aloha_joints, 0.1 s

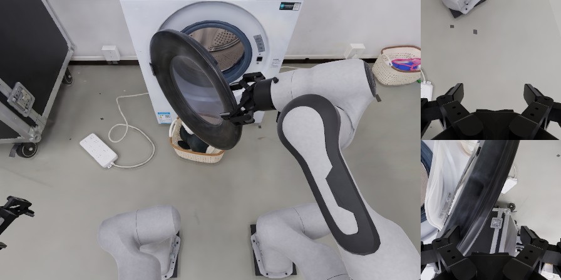R joints 10 -61 4 -138 44 111 67, 278 -24 623, 36 71 -60, -93 30 -21, 85. L joints 12 -74 40 -133 43 70 115, -15 573 427, -1 2 -100, -89 46 2, 85. Camera -137 36 1106, 51 -2 -86, -2 -100 1
[0.211, -1.292, 0.700, -2.324, 0.744, 1.216, 2.008, 1.00, 0.183, -1.070, 0.070, -2.408, 0.775, 1.943, 1.165, 1.00]

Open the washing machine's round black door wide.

[0.211, -1.292, 0.700, -2.324, 0.744, 1.216, 2.008, 1.00, 0.184, -1.194, 0.225, -2.472, 0.831, 1.974, 1.283, 1.00]
